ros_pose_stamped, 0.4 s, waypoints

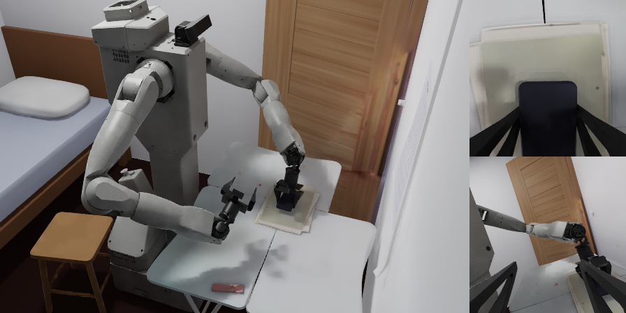R 419 -224 241, 11 93 35, 95 0 -31, 88. L 548 -37 41, -3 -35 -94, -100 8 0, 70. Camera 860 -1506 1301, -29 77 -56, 94 35 0
right_pose: {position: {x: 0.4193, y: -0.2239, z: 0.2407}, orientation: {x: -0.483, y: -0.300, z: -0.517, w: 0.640}}
right_gripper: {position: 0.0884}
left_pose: {position: {x: 0.5481, y: -0.0375, z: 0.0405}, orientation: {x: 0.669, y: -0.721, z: 0.120, w: 0.132}}
left_gripper: {position: 0.0702}

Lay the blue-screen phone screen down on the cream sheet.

right_pose: {position: {x: 0.4184, y: -0.2236, z: 0.2401}, orientation: {x: -0.483, y: -0.300, z: -0.516, w: 0.641}}
right_gripper: {position: 0.0899}
left_pose: {position: {x: 0.5493, y: -0.0313, z: 0.0245}, orientation: {x: 0.674, y: -0.717, z: 0.122, w: 0.131}}
left_gripper: {position: 0.0292}
